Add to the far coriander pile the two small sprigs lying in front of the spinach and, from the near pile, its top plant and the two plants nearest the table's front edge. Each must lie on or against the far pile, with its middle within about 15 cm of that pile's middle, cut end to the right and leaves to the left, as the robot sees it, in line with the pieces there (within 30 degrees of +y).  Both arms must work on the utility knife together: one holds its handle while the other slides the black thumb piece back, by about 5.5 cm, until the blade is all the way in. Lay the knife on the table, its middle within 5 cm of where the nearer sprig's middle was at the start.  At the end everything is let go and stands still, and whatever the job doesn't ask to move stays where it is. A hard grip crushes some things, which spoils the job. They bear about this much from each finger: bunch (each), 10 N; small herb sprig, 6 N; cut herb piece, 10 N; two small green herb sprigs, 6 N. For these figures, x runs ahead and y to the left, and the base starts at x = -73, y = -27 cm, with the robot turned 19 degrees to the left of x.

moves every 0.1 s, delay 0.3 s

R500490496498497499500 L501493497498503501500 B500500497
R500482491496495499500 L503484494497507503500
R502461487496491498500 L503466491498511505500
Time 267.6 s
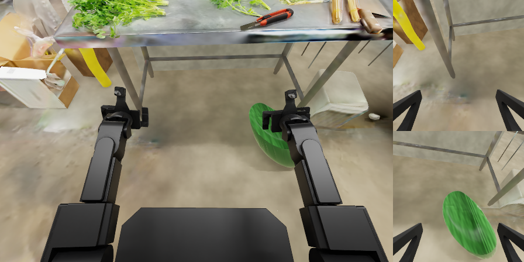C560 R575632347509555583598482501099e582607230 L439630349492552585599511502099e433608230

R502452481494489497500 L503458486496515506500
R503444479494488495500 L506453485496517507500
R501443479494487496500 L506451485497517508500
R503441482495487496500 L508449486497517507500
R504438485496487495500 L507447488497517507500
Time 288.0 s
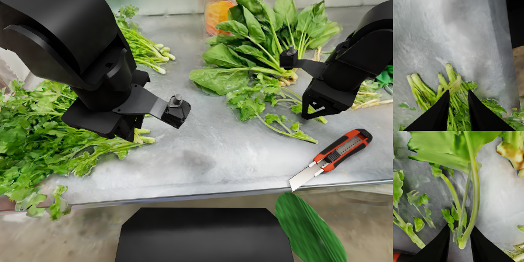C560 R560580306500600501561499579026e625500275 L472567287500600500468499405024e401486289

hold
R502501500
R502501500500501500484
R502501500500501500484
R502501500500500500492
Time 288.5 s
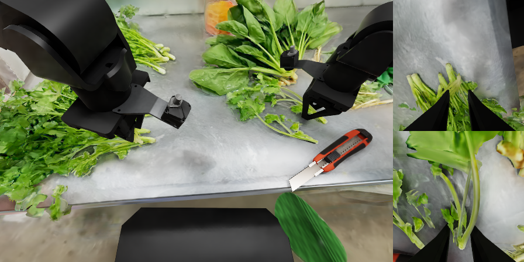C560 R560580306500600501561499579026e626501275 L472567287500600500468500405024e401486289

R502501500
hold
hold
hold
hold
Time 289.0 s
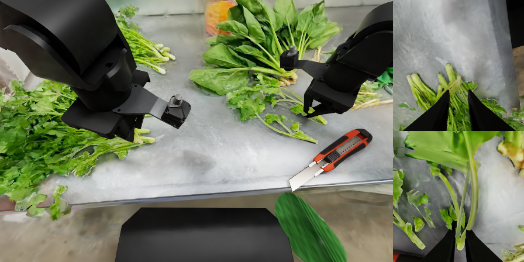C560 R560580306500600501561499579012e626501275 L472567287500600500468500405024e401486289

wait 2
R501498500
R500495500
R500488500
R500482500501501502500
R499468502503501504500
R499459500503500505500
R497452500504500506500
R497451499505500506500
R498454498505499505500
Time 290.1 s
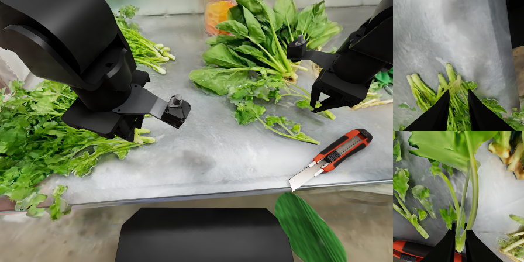C560 R561573305498600502561500579011e628498271 L472567287500600500468500405024e401486289

R498457497504499505500e505480478
R498473498503500503500e501484486
R500488500
R500501497
R499501497
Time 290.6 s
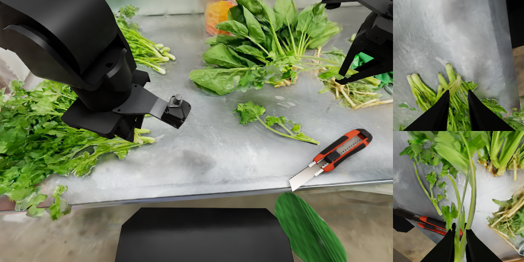C560 R560554305490599506561502579011e631492262 L472567287500600500468500405024e401486289

R499501497
R499501497
R499501497
hold
hold
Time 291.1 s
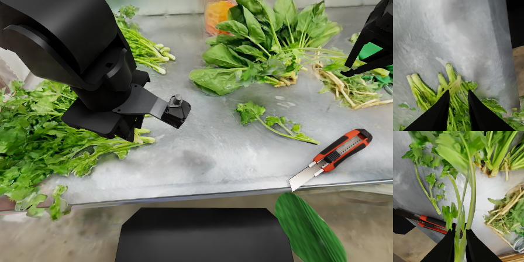C560 R560551305490599509561499579011e631490260 L472567287500600500468500405024e401486289

hold
hold
hold
hold
hold
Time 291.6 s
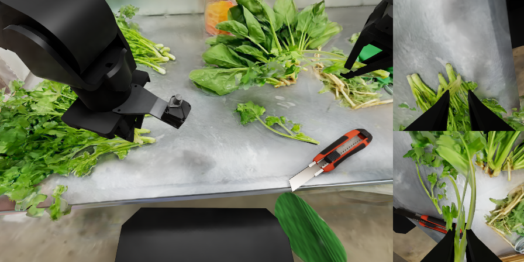C560 R560551305490599508561500579011e631490260 L472567287500600500468500405024e401486289

hold
hold
hold
hold
hold
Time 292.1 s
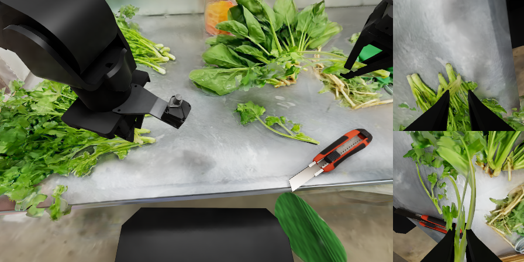C560 R560551305490599508561500579011e631490260 L472567287500600500468500405024e401486289

hold
hold
hold
hold
hold
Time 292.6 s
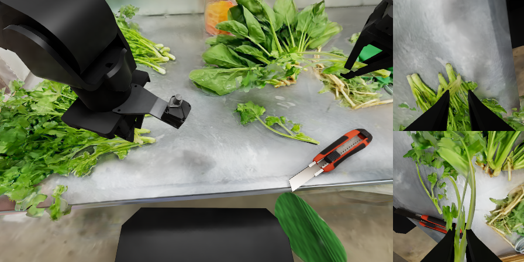C560 R560551305489599508561500579011e631490260 L472567287500600500468500405024e401486289

hold
hold
hold
hold
hold
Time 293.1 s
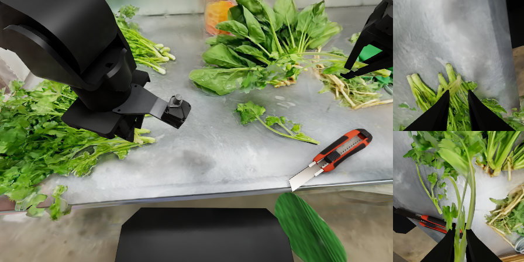C560 R560551305489599508561500579011e631490260 L472567287500600500468500405024e401486289

hold
hold
hold
hold
hold
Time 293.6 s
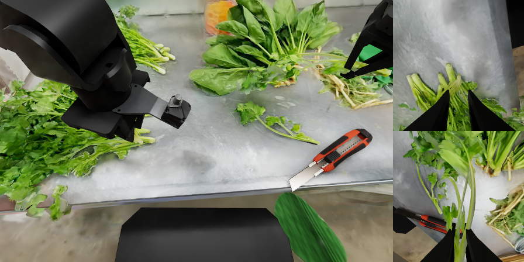C560 R560551305489599508561500579011e631490260 L472567287500600500468500405024e401486289

hold
hold
hold
hold
hold
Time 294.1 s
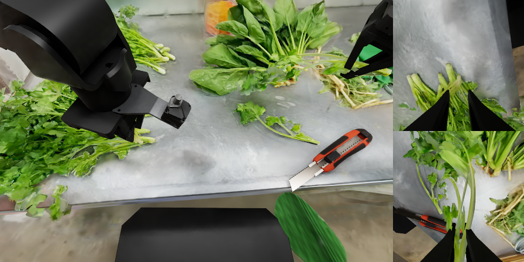C560 R560551305489599508561500579011e631490260 L472567287500600500468500405024e401486289

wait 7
R501511501499500499500
R501522501498500497500
R501533501497500495500
R500537501497499495500
R498536501497497494500
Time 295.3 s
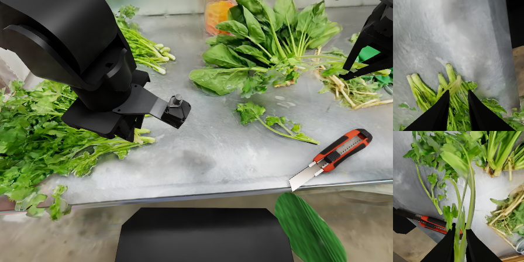C560 R560553305490599508562500579011e631490261 L472567287500600500468500405024e401486289

R498532501497498495500e488506522
R498523503498499496500
R500519504499499496500
R500517506
R500514505
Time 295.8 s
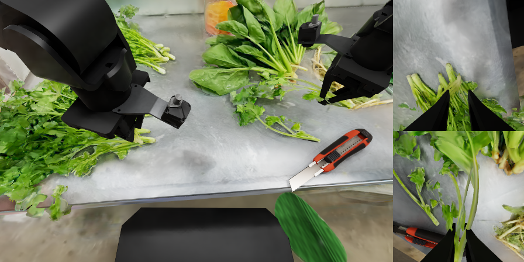C560 R561569304496600502562500579011e628494268 L472567287500600500468500405024e401486289

R500512505
R499511506
R500511505e498512508
R500510505e499512507
R499509506
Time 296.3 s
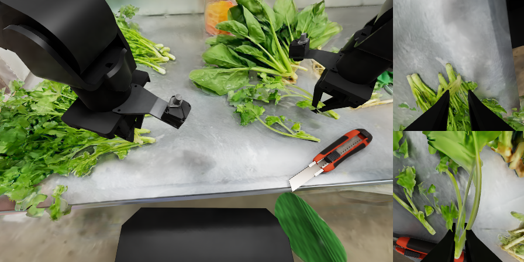C560 R561575304498600501561500579011e627496272 L472567287500600500468500405024e401486289

R500507507
R500507507
R500505506501500499511
R500503506501500499511
R500501507501500499507
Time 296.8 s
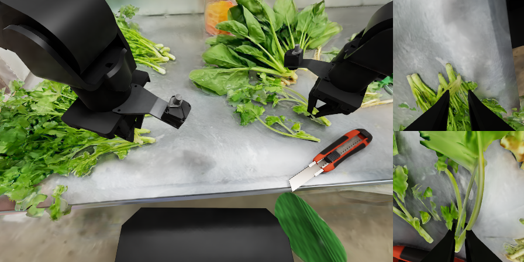C560 R561579304498600501561500579011e627499273 L472567287500600500468500405024e401486289

R500501506
R499501506
R499501506
R499502505
R500501502
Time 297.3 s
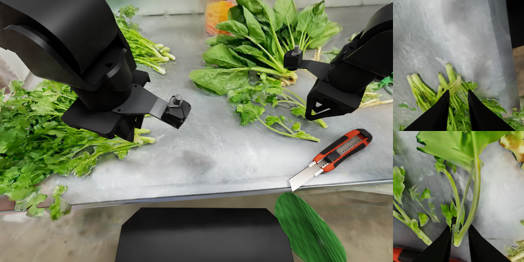C560 R561579304498600501561500579021e627499273 L472567287500600500468500405024e401486289

R500501501
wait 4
R500501500500500500489
R501501499500500500489
R500501499500500500494
hold
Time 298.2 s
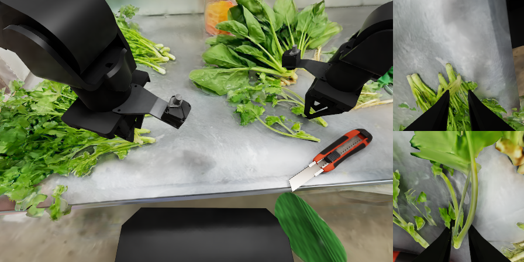C560 R561580305499600501561499579019e626499274 L472567287500600500468500405024e401486289

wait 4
R500498499
R500495499
R500488500
R500482501501500502500
R499468501503500505500
R500459500504501505500
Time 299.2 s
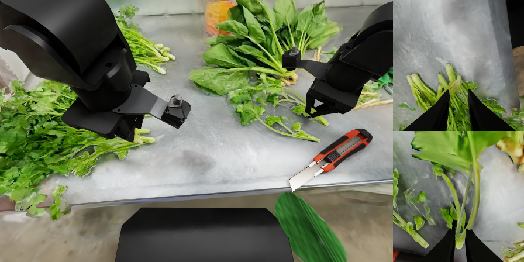C560 R561580305500600501561499579012e626499274 L472567287500600500468500405024e401486289

R500453500505501506500
R498452498505500506500
R499454498505500505500
R499457497504500505500
R500473497503500503500
